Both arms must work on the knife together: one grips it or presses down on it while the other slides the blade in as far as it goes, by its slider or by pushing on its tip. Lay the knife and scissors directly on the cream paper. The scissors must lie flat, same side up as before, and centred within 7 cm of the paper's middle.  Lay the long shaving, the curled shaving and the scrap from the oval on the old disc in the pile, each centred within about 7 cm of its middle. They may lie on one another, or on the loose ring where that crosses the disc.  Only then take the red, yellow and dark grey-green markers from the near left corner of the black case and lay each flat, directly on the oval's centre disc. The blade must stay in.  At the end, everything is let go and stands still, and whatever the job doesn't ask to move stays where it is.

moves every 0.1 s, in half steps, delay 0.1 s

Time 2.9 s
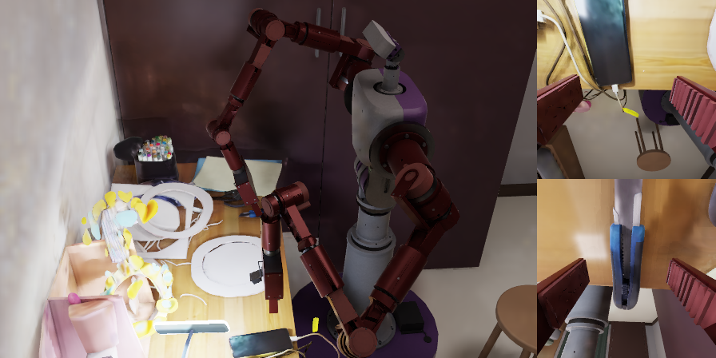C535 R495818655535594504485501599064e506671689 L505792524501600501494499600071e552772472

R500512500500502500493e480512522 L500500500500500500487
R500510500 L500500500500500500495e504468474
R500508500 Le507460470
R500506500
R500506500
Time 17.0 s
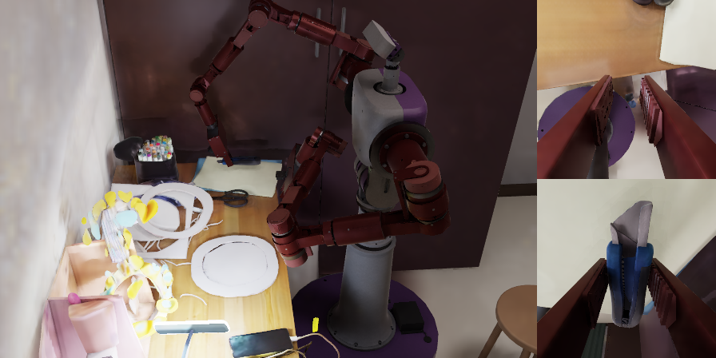C535 R470817725534594503491500600032e498672722 L516806660469591528512475596021e513757554

R500520500
R500522500
R502522500
R500516500
R500512500
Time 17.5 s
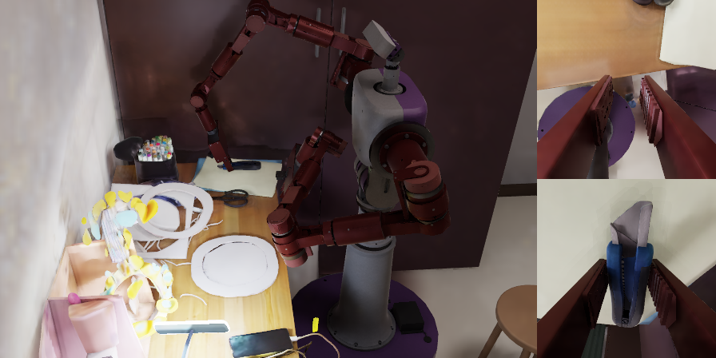C535 R470822725535594503491500600032e496676722 L516806660469591528512475596021e513757554

R500506500500502500523
R500504500500502500523
R500502500500500500515
hold
R500490500
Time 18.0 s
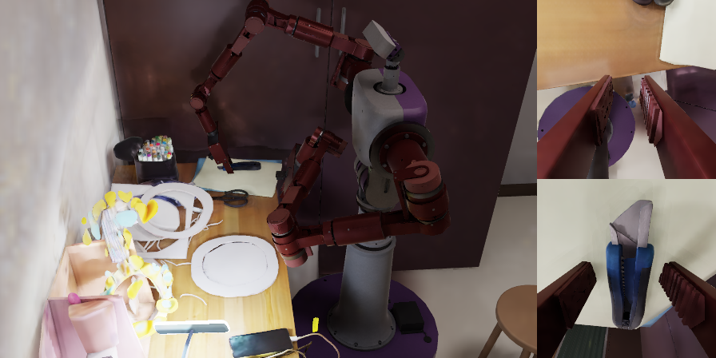C535 R470824725535594502492500600054e495677722 L516806660469591528512475596021e513757554

R500480500
R498478500
R496478500
R498478500
R498478500
R498478500
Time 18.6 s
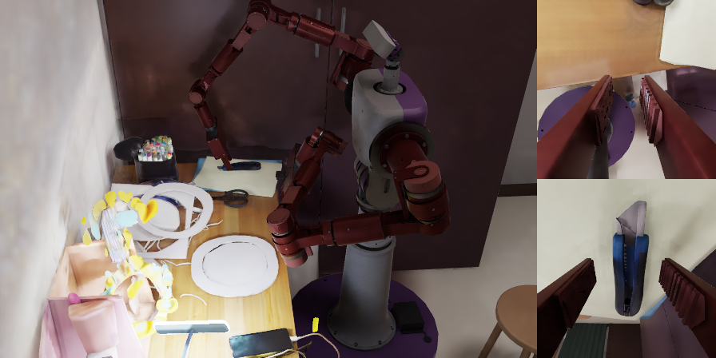C535 R469818724534594502492501600054e497673722 L516806660469591528512475596021e513757554

R498478500
R498478500
R498478500
R498486500
hold
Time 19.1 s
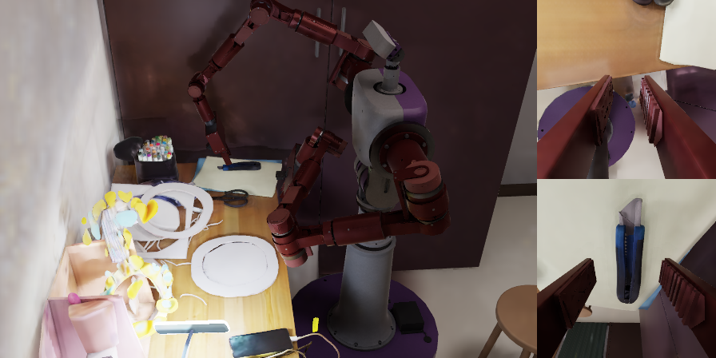C535 R468812724534594502492501600054e499670722 L516806660469591528512475596021e512757554

hold
hold
L489504491e499500490
L453516466496502502500e494500459
L408530429494504503500e489498421
L373540392491502505500e489494382
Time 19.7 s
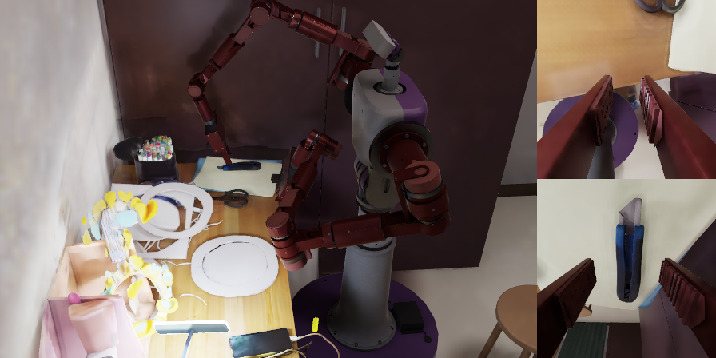C535 R468812724534594502492501600054e500669722 L509808655469591527514476596021e512756547

L347542355489502507500e497490357
L336538324487504509500e511486338
L336532298487502509500e526480330
L349524283489502511500e544474331
L368514273489502513500e557470339
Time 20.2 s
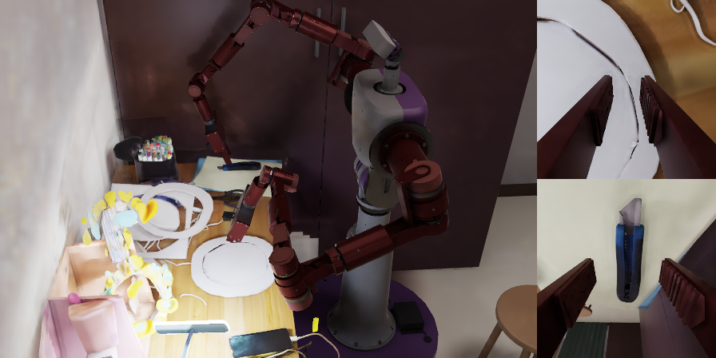C535 R468812724534594502492501600054e500669722 L469818612463591519520488597021e515753509

L394504283489500511500e565470361
L421496310489500509500e562474389
L447494353493500507500e554480419
L470496411495498506500e534488453
L489498465e512496483
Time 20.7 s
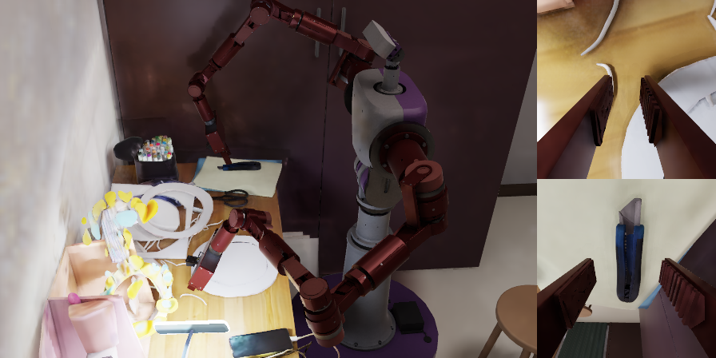C535 R468812724534594502492501600054e500669722 L447819564455588511523499597021e529747479

L498498496
hold
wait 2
R499502484498500504500e503496494
R496508437497502512500e511486469
R496514387496504520500e520478436
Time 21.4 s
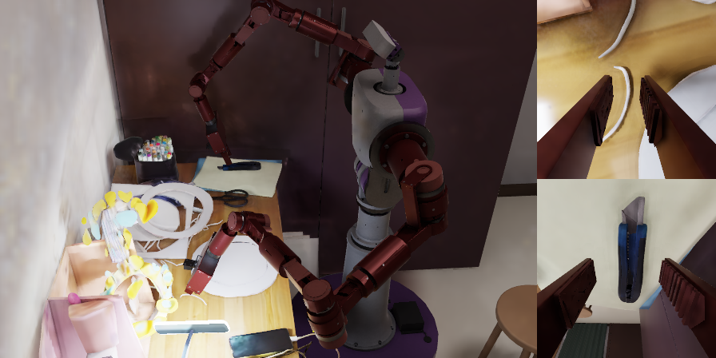C535 R468812722532595501492501600054e501668719 L446818562454588511522500598021e530746477

R503518356496504526500e532472411
R516518351497506530500e544470398
R526516366499508530500e552472398
R536514395502510524500e551480408
R531512429504510520500e543488426
